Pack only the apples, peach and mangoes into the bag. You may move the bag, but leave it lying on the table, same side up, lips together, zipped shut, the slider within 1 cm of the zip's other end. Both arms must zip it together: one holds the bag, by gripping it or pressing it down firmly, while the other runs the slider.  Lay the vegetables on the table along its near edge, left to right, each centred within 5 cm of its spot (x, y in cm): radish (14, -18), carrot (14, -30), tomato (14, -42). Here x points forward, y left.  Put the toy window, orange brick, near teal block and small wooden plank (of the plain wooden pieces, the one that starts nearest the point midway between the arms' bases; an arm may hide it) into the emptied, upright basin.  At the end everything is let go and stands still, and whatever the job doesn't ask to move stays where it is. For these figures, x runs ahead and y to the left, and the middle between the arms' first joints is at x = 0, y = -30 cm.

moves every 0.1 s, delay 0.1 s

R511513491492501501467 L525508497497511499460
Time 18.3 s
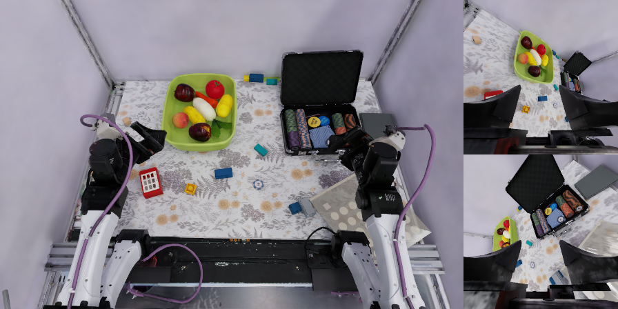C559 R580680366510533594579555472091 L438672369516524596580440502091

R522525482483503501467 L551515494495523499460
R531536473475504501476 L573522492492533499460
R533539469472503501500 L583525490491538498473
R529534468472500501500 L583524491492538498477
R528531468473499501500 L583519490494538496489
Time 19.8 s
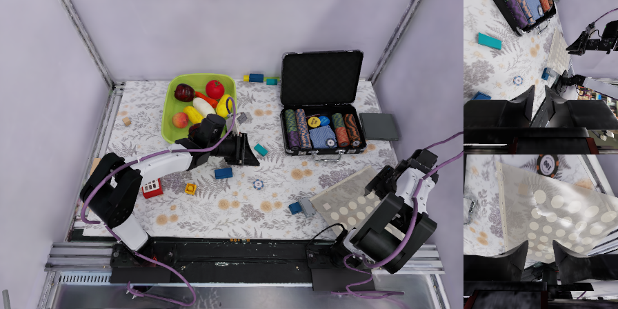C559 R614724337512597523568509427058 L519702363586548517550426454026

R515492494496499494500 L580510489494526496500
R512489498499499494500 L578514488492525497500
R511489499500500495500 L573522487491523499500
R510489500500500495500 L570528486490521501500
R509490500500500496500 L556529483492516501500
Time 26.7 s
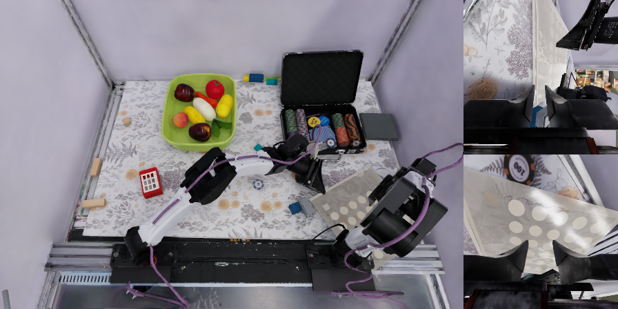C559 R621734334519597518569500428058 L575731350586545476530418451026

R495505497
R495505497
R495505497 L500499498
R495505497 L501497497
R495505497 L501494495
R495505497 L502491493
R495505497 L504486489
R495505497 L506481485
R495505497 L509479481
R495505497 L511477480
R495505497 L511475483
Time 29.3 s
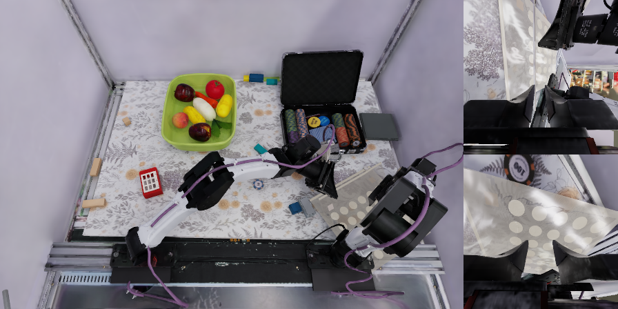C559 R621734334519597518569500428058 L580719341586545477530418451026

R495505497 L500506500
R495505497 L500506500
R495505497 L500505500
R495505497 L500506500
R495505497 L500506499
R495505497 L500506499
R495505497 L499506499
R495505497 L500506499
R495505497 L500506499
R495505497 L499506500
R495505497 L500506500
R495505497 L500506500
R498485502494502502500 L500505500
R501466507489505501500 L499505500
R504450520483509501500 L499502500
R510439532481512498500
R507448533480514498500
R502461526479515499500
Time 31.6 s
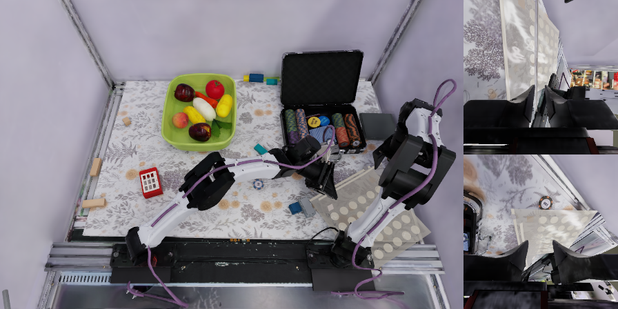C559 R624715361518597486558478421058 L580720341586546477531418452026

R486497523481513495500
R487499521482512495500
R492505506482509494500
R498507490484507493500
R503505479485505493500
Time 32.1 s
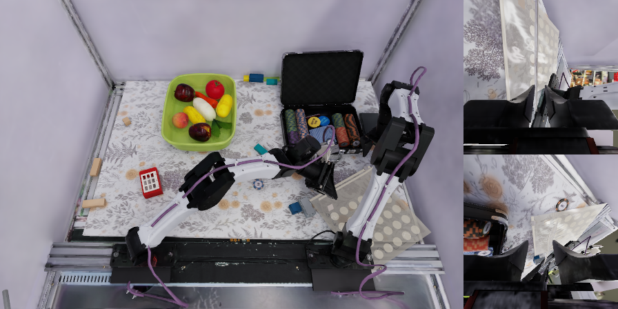C559 R619721374517593469549465421058 L580720341586546477531418452026

R505498481489504493500
R506500480490503494500
R506501479490502495500
R507502479490501495500
R508501482492501494500
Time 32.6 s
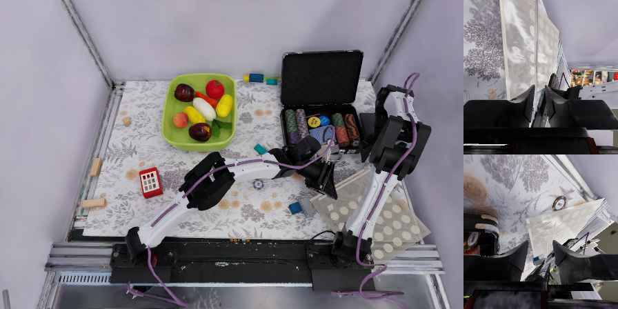C559 R619724370519590462546457422058 L580720341586546477531418452026

R509501485493501494500
R509501486493501494500
R509500487494501494500
R509500487494501494500
R507499488494501495500
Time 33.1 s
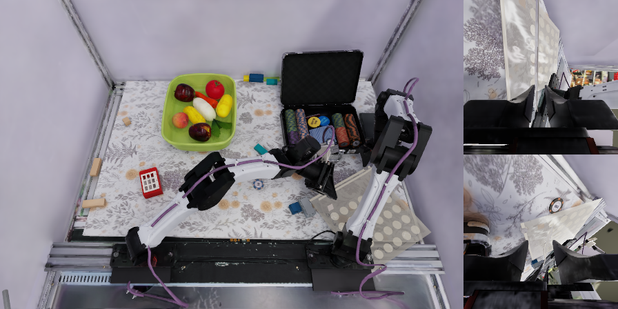C559 R621726367520589458545454424058 L580721341586546476531418452026

R506496490495501495500
R506495492495500495500
R505494492495500496500
R505494492495500496500
R504494492495500496500
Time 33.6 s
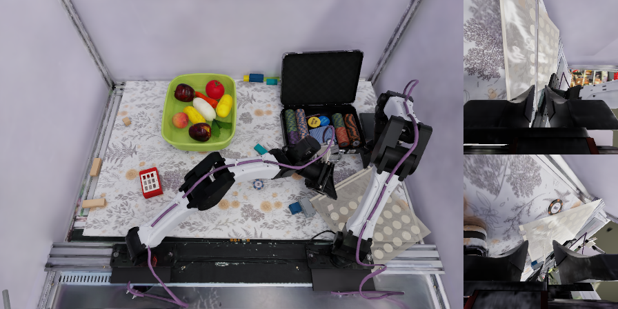C559 R621727366521588458545453424058 L580721341586546476531418452026

R504494492496501496500
R502495493496501498500
R500496494497501499500
R499497496
R499498498
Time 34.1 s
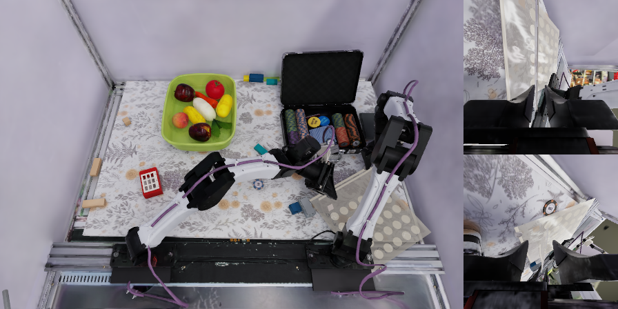C559 R623726365524586455542449425058 L580721341586546476531418452026

hold
hold
hold
hold
R500500502501500500460
R500500502501500500460
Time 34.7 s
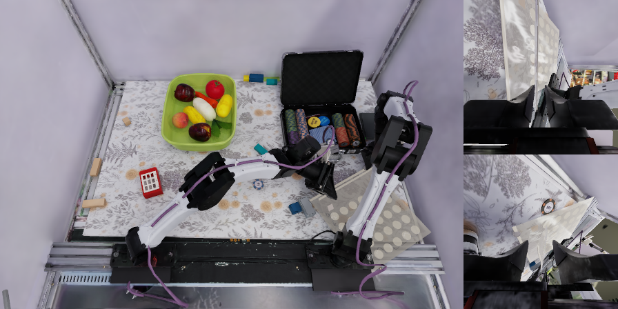C559 R623726364524585454542448426053 L580721341586546476531418452026

R500500501501500500460
R500500501501500500480
R500500501501500500485
R499503506504500501493
R497509514508501502500
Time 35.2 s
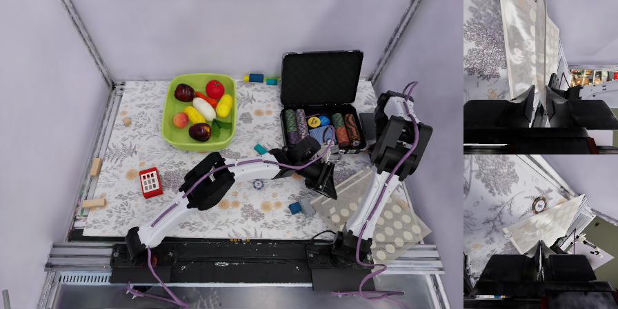C559 R624723361527581449542442430002 L580721341586546476530418452026

R497509514508501502500
R497509514508501502500
R498508514507501502499 L483492506502501499500
R498508514507501502499 L466484512504502499500
R498506512506501501499 L457480516514508495500
R500505511504501500498 L457476523524514490500
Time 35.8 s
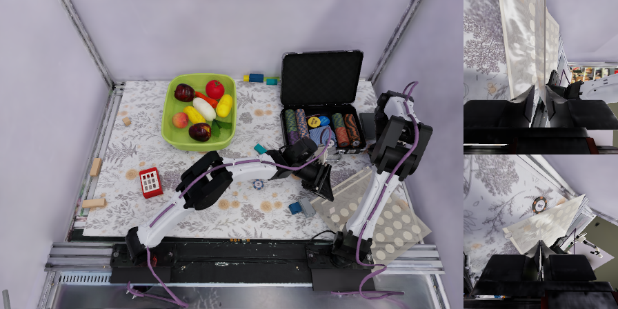C559 R623723361526582449543442430002 L575720340585546475529418450026

R501503509502501499498 L466480525533519486500
R501501508500501498498 L472489519536522485500
R499493509502500496498 L477495511538524486500
R496486508504500494499 L478497508539525486500
R492477511507498493499 L478495508539525485500
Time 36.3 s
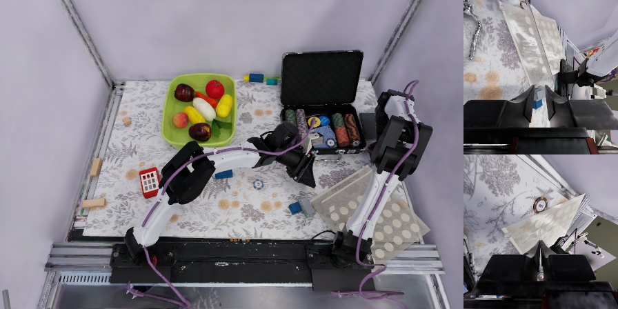C559 R623723362526582449542443429002 L563714350587543475507440420026

R489468515510497491499 L478492510540525484500
R485459524513494492499 L477490513540525483500
R483453529515491492499 L477490515540524482500
R482455532514489495499 L477492514539524482500
R481457531511487498499 L478493511539524482500
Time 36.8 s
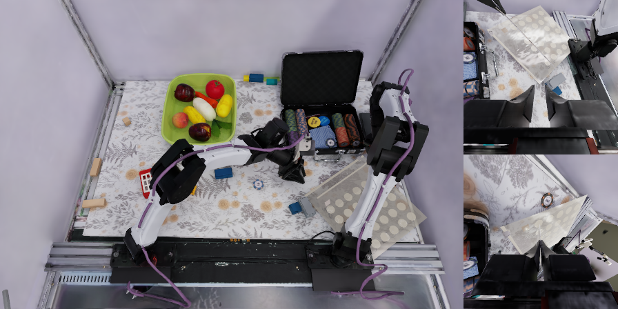C559 R618716369532587461544450425002 L555712353586541470475484405026

R482460528509484501499 L479493511539524482500
R483462531510482503499 L479493510539524482500
R481469534512479504499 L485493506528518487500
R479474536514478504499 L491496502517512492500
R477482533513477504499 L496498497507507497500
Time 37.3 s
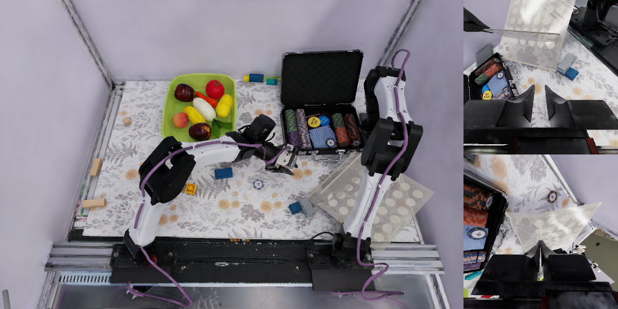C559 R612705375533590470558456432002 L549709359586539467454531417026

R478483529513476502499 L496500495502505499500
R485483525513482500499 L496501494499503501500
R491483523514488499499 L496501494498502501500
R493486521514494499499 L496502494497502502500
R494488521514496499499 L497501496
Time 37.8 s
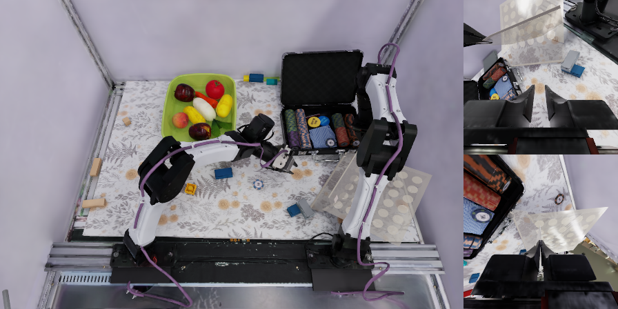C559 R608704378534591476573459445002 L548709358585539466451537421026

R493488520514497499499 L498500498
R493488520514497499499 L500498499
R493489520513498499499 L501497501
R494491520512498499498 L502497502
R495495520511499500498 L502497502
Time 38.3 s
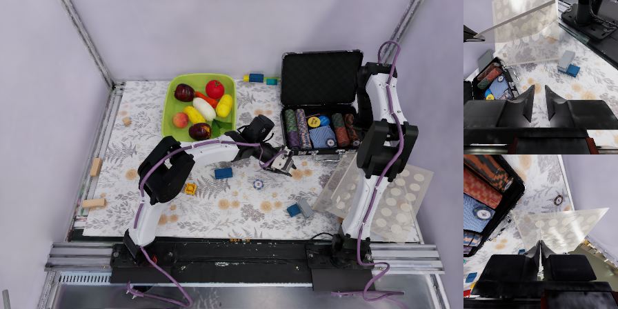C559 R607701378535591479574460446002 L547710357584540464450534421026

R496500520510500501498 L502496502
R496502520510501501498 L502496502
R496502520510501501498 L502496502
R496502520510502501498 L502496502
R496503520510502501498 L502496502
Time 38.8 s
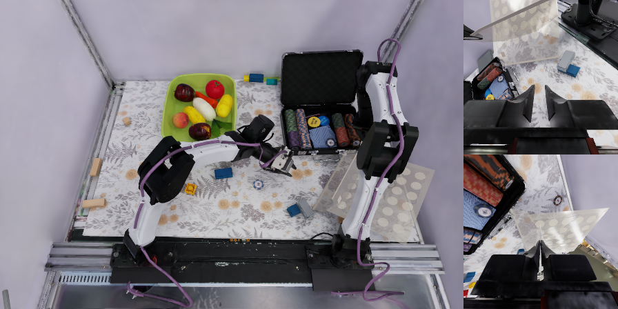C559 R607700378536591481575460447002 L547710357584540464450534421026

R497503520510502501498 L502497502
R497503520510502501498 L501498501
R497503520510502501498
R497503520510502501498
R497503520510502501498
R498502513507501501498
R500501507504500500498
R501499501502499500498
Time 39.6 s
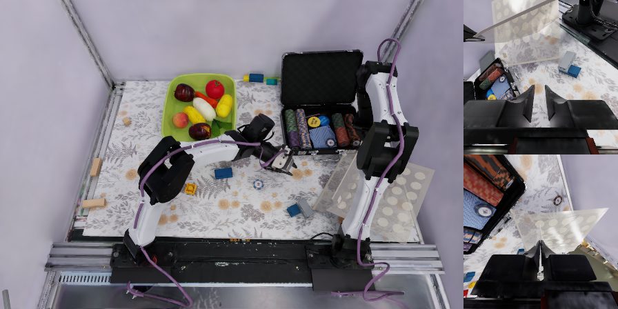C559 R607700377536592481575460448002 L548709357585539464450535421026

R503498496500498500498
R505495495501498501498
R508492494502497502498
R509490492502497503498
R511488485499497504499
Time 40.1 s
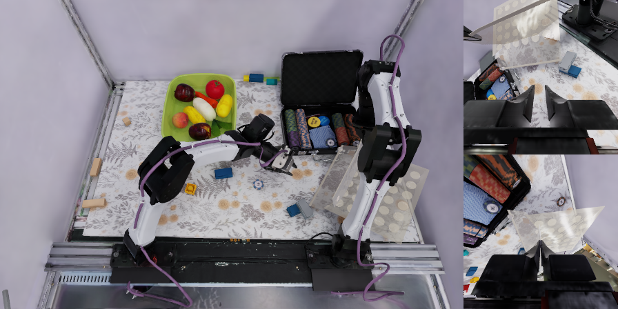C559 R605697380532594490578468447002 L548709357585539464450535421026

R512488473494497505499
R514490468492497507499
R513494469490498505499
R510499471488498503499
R508504473486499501499
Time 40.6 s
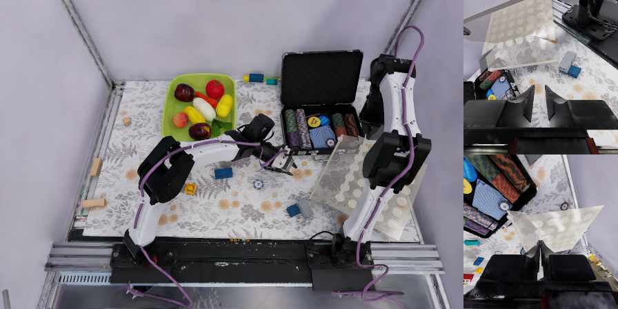C559 R606691380525597502582480447002 L548709357585539464450535421026

R508507474485499500499
R508507474485500499499
R509507474485500499499
R508506475486501499499
R508506477487501499499
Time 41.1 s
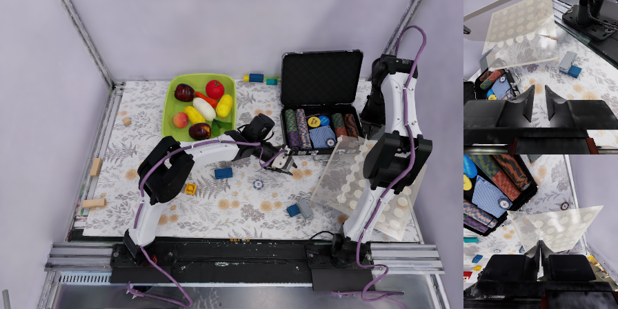C559 R606691379524597501583480448002 L548709357585539464450535421026

R506505482489501499499
R502505488491500499499
R500505493494500500499
R499503498
hold
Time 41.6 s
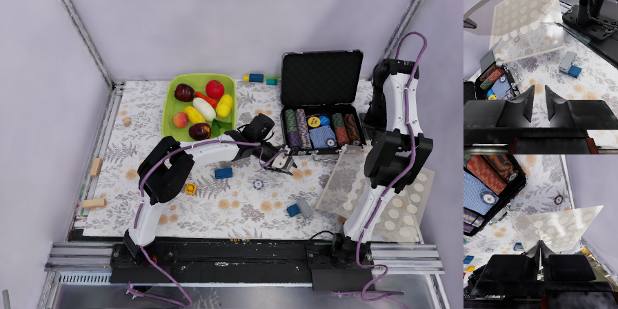C559 R609692374525596491583474450002 L548709357585539464450535421026

hold
R499499502
R499499503
R499499503
R499499503
R499499503
R499499502
R500499502
R500499502
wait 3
R494500500500492500499
R488502500499485501499
R482505498498478501499
R477507497498474501499
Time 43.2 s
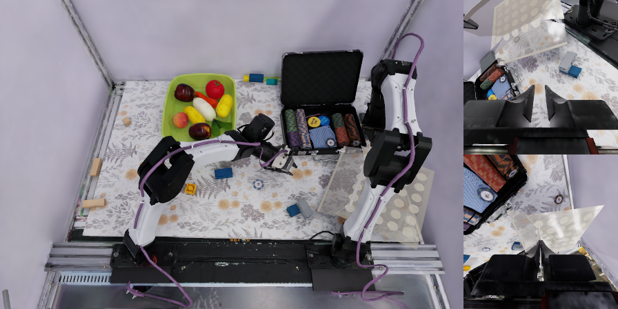C559 R607694373525596489586473456002 L548709357585539464450535421026

R474507497500472501499
R473507497502472500499
R477513496502475500499
R480520496501479501499
R489524496501486501499
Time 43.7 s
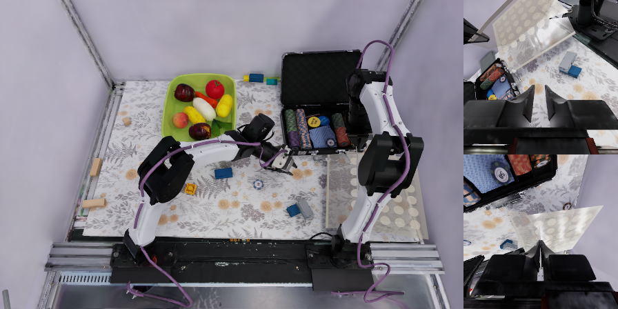C559 R597700373527596496595473485002 L548709357585539464450535421026

R495527497501492501499
R498525498502496500499
R498520500503498499499
R498513502503498499499
R499510503503499498499
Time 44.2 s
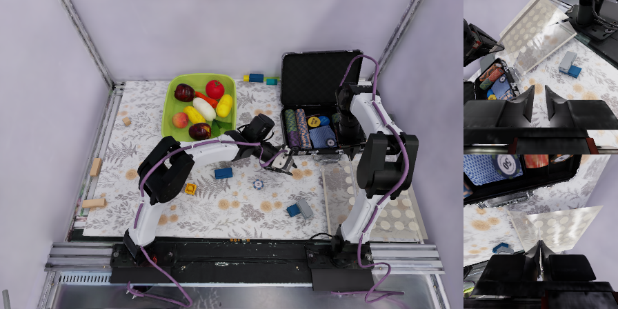C559 R595710371527596495596473494002 L548709357585539464450535421026

R499509502502499497499
R499511500501499496499
R500509498500500496499
R501510498500500496499
R501511498500501496499
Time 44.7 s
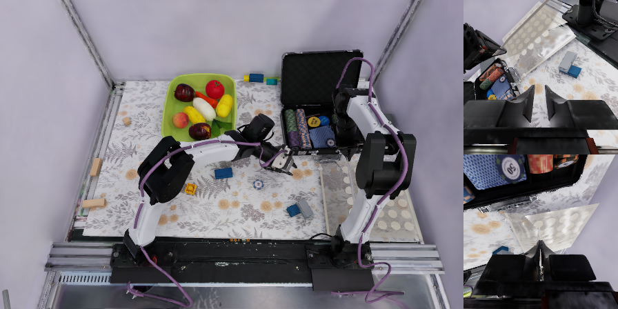C559 R594713372528596497596472495002 L548709357585539464450535421026

R500514498499501495499
R500514497499502495499
R500512498499502496499
R501510497499502497499
R502507497499502497499
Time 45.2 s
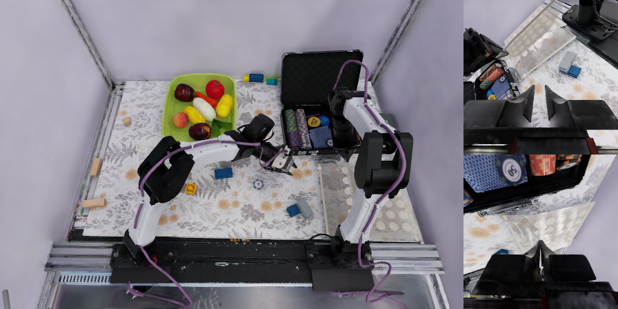C559 R594715372531595497595469496002 L548709357585539464450535421026

R502506497
R502506496
R502506496
R501505496
R501504498
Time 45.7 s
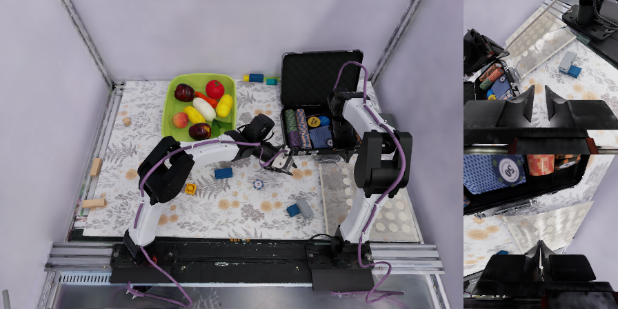C559 R594716372533594496594467495002 L548709357585539464450535421026

hold
hold
hold
hold
hold
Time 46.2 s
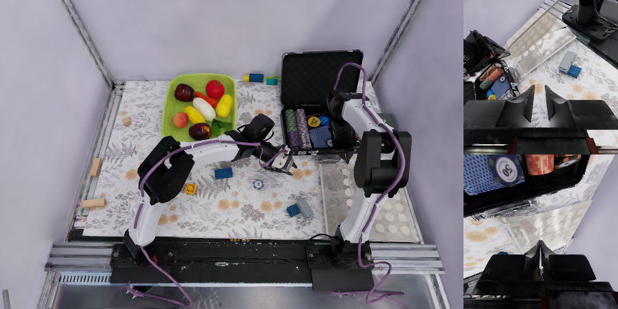C559 R594717372534594496594466494002 L548709357585539464450535421026

L514506496501501499481
R499499500 L527512493502503498481
R500500501 L533515492502503497486
L542521491502504497500
R500499502 L546528490502504497500
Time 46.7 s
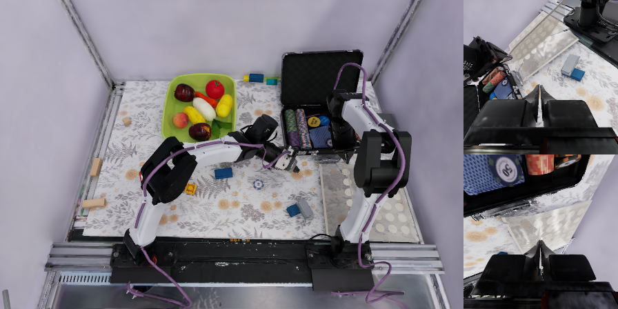C559 R594717372534594496594466494002 L552709356585537463450538422004

R500499502 L543526493502503498500
R500498502 L544525494502503497500
R500498502 L545524493503503497500
R500497502 L543521494503503496500
R500497502 L544524491502503497500
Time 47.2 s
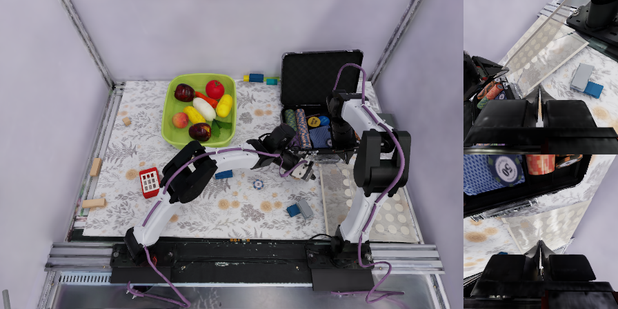C559 R594717372534594495594466495002 L567716353584535459447541426004

R500498502 L544526489501502498500
R500498503 L546525488
R500498503 L545526487500500499500
R500498503 L538529489
R500498502 L530531492
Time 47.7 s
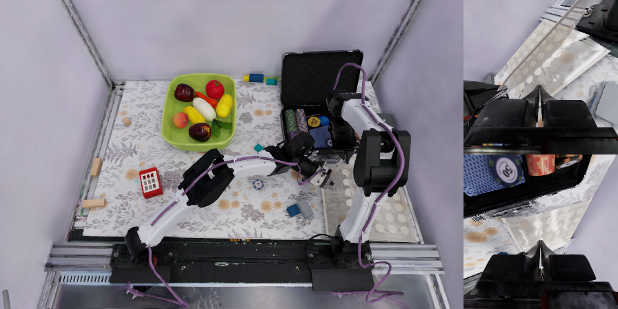C559 R594717372534594495594466495002 L582720349584532457446545429004

R499498501 L522534496
L518535499
L514534499
L511533498
L507527497
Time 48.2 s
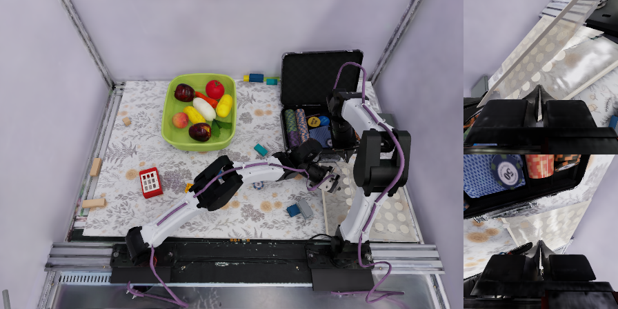C559 R595717373534594496594466494002 L588728349584533457446544428004

L507520497
R498492500500500497499 L506517497
R496485500500500493499 L506517497
R495479500499500490499 L506518496
R495476499499500488499 L505519496
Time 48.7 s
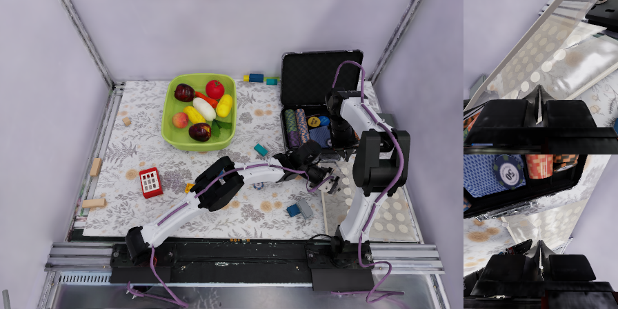C559 R594715374536593497593464495002 L589729349585532457447545428004

R499482496498501490499 L504519496
R500485496498503490499 L501517496
R501486496498503490499 L500510498
R500486496498503491499 L497510498498500503500
R501489496498502493499 L497510499498500503500
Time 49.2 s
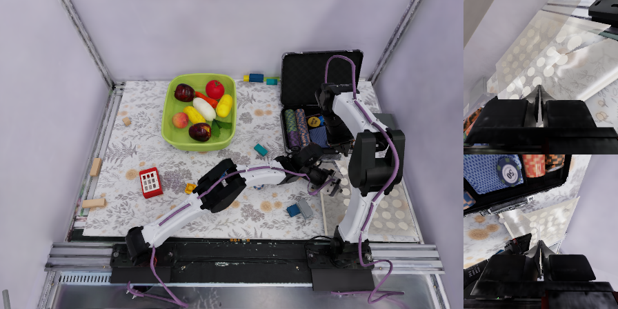C559 R592708374546589497588454496002 L591731348585531458448547429003

R501491496499502494499 L497510499498500504500
R500491496498502494499 L496510499498500503500
R500491496498502494499 L496510499498500504500
R500490496498502493499 L495510499498500504500
R500490496499502494499 L495510499498500504500
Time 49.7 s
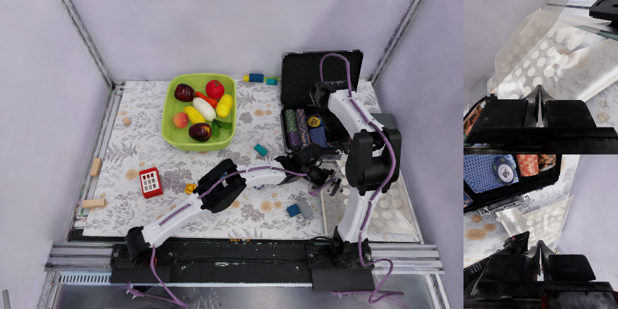C559 R591704374553585497585447496002 L591731348585531458448547429003

R500491496499502495499 L495510499498500503500
R501492496499502496499 L496510499498500503500
R501492496499502497499 L496509499498500503500
R502493496 L496509499499500503500
R502493495 L496508499499500503500
